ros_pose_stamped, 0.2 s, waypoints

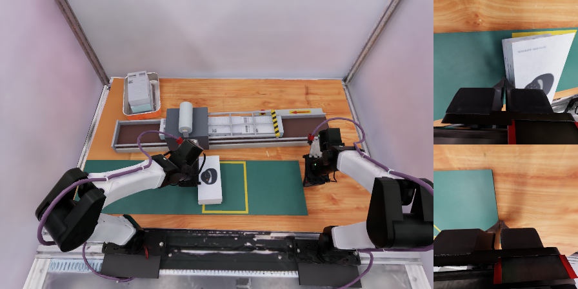R 229 -273 16, 21 15 -97, 2 -99 -15, 2. L 214 124 28, 40 -22 -89, -4 -97 22, 2. Camera -111 20 855, 50 4 -86, 5 -100 -2
right_pose: {position: {x: 0.2294, y: -0.2733, z: 0.0156}, orientation: {x: -0.991, y: -0.003, z: -0.107, w: 0.077}}
right_gripper: {position: 0.0023}
left_pose: {position: {x: 0.2138, y: 0.1235, z: 0.0280}, orientation: {x: 0.973, y: 0.002, z: 0.203, w: 0.113}}
left_gripper: {position: 0.0023}

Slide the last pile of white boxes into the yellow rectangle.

right_pose: {position: {x: 0.2231, y: -0.2723, z: 0.0087}, orientation: {x: -0.993, y: -0.004, z: -0.094, w: 0.077}}
right_gripper: {position: 0.0026}
left_pose: {position: {x: 0.2263, y: 0.0618, z: 0.0375}, orientation: {x: 0.968, y: 0.029, z: 0.220, w: 0.121}}
left_gripper: {position: 0.0028}
